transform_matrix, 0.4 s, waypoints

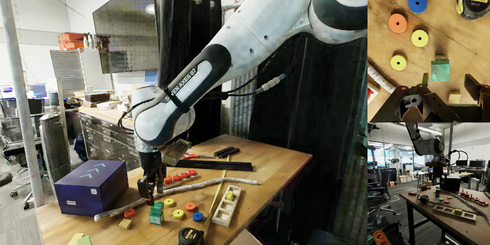R 558 170 94, -2 -1 -100, -47 88 0, 55. Camera 93 461 471, 71 -65 -25, -68 -73 -5
matrix: -0.885 -0.466 -0.019 0.558 -0.466 0.885 -0.010 0.170 0.022 0.000 -1.000 0.094; gripper: 0.055

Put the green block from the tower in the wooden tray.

matrix: -0.862 -0.507 -0.004 0.564 -0.507 0.862 -0.006 0.168 0.007 -0.003 -1.000 0.072
